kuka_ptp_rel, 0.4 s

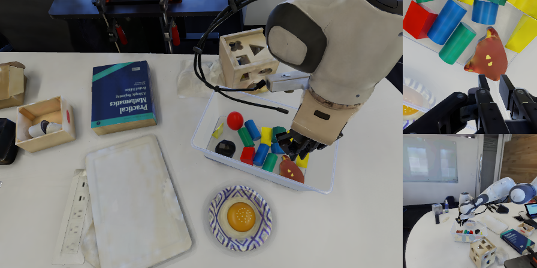R joints 31 73 3 -55 -8 136 28, 680 429 117, 13 4 -99, -14 99 2, 19. Camera 868 215 598, -45 -2 -89, 0 100 -2

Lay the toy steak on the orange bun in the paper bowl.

PTP_REL {A1 0.22, A2 0.26, A3 -0.19, A4 0.32, A5 -0.12, A6 -0.34, A7 0.15}
GRIP(19.3)
